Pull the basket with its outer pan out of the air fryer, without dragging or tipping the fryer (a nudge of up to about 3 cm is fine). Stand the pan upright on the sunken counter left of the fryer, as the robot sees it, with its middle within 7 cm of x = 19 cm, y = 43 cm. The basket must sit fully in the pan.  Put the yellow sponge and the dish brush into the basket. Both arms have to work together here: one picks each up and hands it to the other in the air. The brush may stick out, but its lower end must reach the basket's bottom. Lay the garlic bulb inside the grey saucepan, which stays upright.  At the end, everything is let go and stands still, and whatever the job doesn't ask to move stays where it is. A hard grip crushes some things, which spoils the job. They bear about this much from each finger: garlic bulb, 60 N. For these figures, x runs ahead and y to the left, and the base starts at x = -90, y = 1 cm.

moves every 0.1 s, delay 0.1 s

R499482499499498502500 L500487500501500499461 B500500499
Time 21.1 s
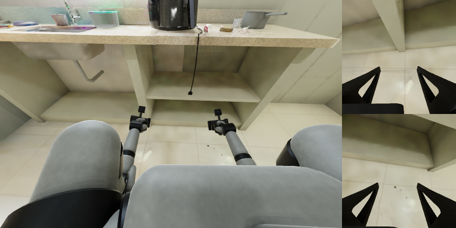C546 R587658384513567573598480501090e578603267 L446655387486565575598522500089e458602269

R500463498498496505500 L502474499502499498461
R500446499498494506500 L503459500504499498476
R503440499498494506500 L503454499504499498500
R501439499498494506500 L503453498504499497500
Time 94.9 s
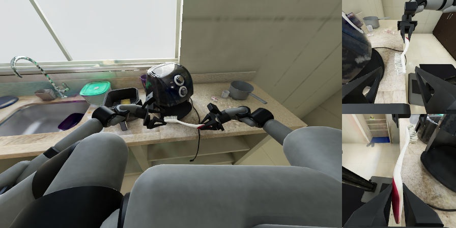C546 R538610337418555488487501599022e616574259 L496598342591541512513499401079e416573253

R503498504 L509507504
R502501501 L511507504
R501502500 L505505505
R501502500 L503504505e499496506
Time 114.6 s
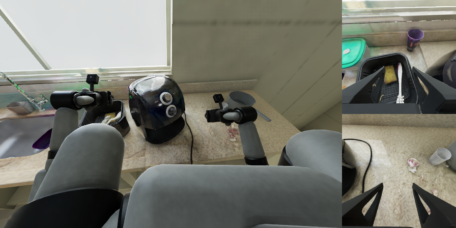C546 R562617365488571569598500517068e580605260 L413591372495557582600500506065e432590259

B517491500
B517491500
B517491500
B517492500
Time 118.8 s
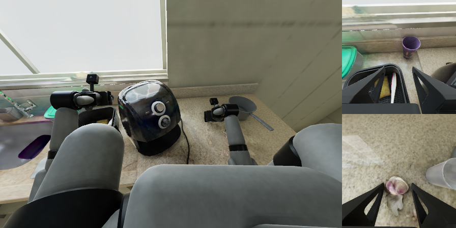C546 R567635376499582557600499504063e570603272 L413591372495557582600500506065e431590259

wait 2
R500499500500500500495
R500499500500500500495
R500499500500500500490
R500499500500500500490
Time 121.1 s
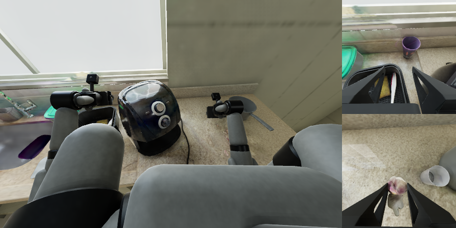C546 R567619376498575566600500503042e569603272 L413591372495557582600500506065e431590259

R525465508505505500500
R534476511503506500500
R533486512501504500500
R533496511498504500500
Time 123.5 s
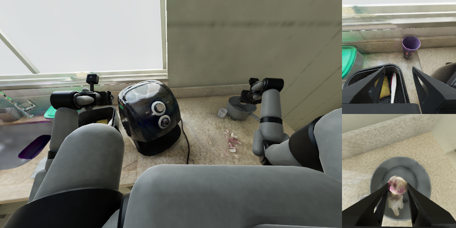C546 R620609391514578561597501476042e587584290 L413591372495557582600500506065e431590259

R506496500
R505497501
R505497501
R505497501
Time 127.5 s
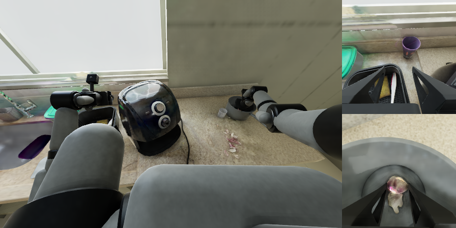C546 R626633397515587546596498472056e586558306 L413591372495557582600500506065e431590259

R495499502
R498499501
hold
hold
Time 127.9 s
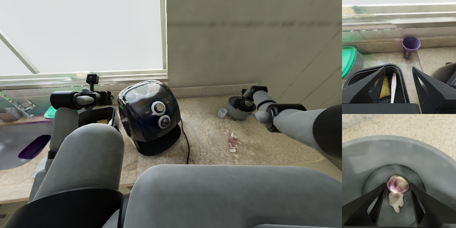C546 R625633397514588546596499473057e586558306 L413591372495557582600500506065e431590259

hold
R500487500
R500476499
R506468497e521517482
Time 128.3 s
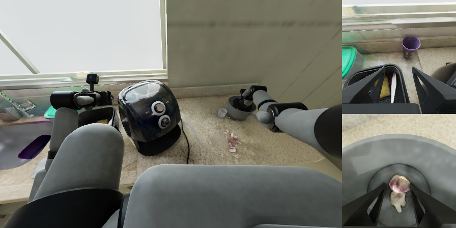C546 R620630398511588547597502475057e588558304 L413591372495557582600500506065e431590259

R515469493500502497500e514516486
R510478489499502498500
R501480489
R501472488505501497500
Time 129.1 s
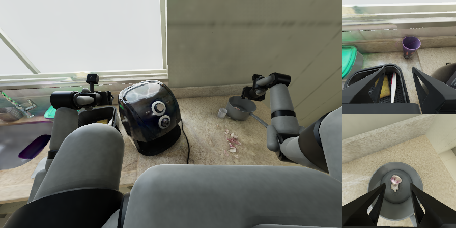C546 R624604391519577560596499471057e594576291 L413591372495557582600500506065e431590259

R494501497
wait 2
B497500500
B493502500
B488503500
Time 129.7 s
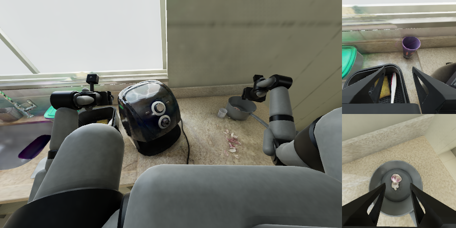C546 R623604391518577561596500472057e593580288 L413591372495557582600500506065e431590259

B485505500
B484506500
B484507500
B484507500
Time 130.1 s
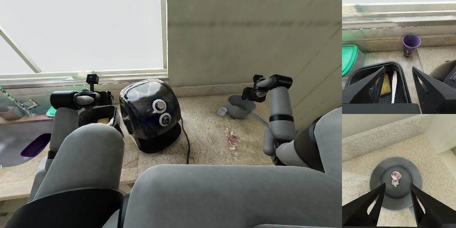C546 R622604391518577561596500472057e593580289 L413591372495557582600500506065e431590259

B484507500
B484506500
B488505500
B493503500
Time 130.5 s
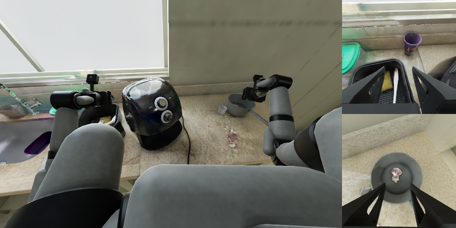C546 R622604391518577561596500472057e593580289 L413591372495557582600500506065e432590260

hold
hold
hold
hold
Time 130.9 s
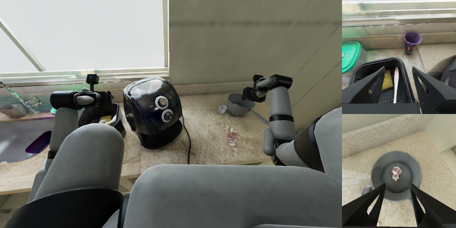C546 R622604391518577561596500472057e593580289 L413591372495557582600500506065e431590259

hold
hold
hold
hold
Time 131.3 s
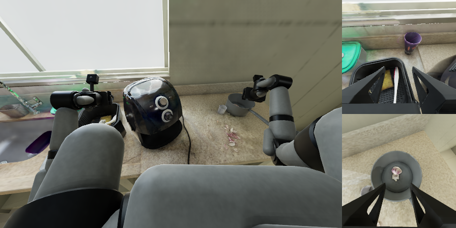C546 R622604391518577561596500472057e593580289 L413591372495557582600500506065e431590259

hold
hold
hold
hold
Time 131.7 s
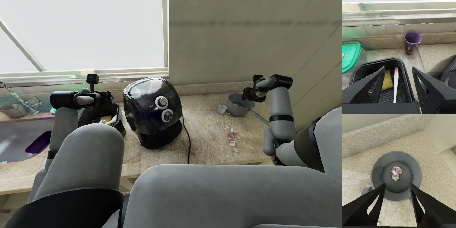C546 R622604391518577561596500472057e593580289 L413591372495557582600500506065e431590259

hold
hold
hold
hold
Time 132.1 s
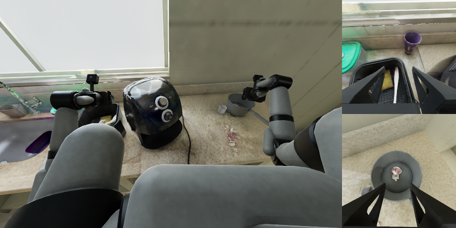C546 R622604391518577561596500472057e593580289 L413591372495557582600500506065e431590259

done
